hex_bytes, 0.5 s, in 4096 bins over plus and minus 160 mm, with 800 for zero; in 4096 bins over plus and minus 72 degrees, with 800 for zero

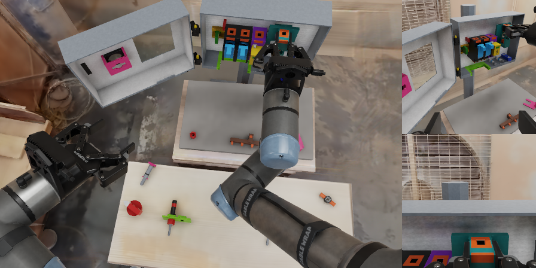R 182 572 461, 14 7 99, 99 0 -14, 27. L -192 555 212, 56 41 72, 79 -1 -61, 87. Camera 1769, -3 94 35, 100 3 0

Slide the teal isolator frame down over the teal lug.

80580283C800800800FF77FC80480280080080001F
